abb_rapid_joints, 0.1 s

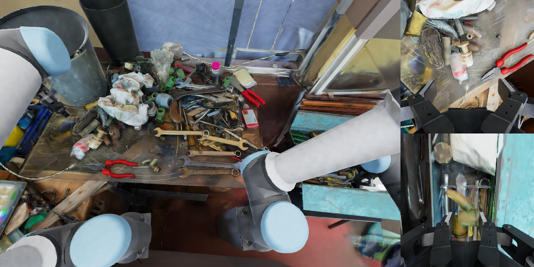R joints -265 -64 123 -149 -90 12, 171 -704 -35, 0 0 -100, -99 13 0, 34. L joints -172 -103 113 -100 -90 49, 371 414 264, 0 0 -100, -66 -75 0, 85. Camera 18 1 706, 47 -5 -88, -7 -100 3
T_ROB_R: MoveAbsJ [-265.4,-64.4,123.3,-148.9,-90.2,12.3], vmax, fine, tool0;
T_ROB_R: g_MoveTo 34.2;
T_ROB_L: MoveAbsJ [-172.3,-102.7,113.1,-100.4,-90.1,48.5], vmax, fine, tool0;
T_ROB_L: g_MoveTo 84.9;

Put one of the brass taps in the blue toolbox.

T_ROB_R: MoveAbsJ [-265.5,-61.7,123.7,-151.8,-90.2,12.1], vmax, fine, tool0;
T_ROB_R: g_MoveTo 0.1;
